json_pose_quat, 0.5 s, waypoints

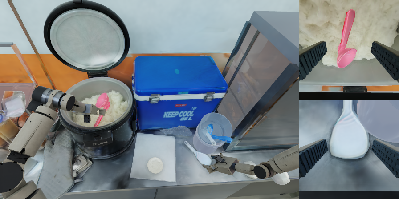R 410 -230 18, 48 36 -80, 60 -80 0, 75. L 597 394 274, 50 -4 -87, 9 100 1, 76. Camera 52 180 988, 66 -8 -75, -8 -100 4
{"right": {"position": [0.410, -0.230, 0.018], "rotation": [0.100, -0.900, -0.301, -0.301], "gripper": 0.075}, "left": {"position": [0.597, 0.394, 0.274], "rotation": [0.260, 0.046, 0.965, -0.008], "gripper": 0.076}}

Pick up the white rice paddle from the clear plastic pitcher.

{"right": {"position": [0.414, -0.226, 0.010], "rotation": [0.101, -0.898, -0.304, -0.300], "gripper": 0.076}, "left": {"gripper": 0.075}}
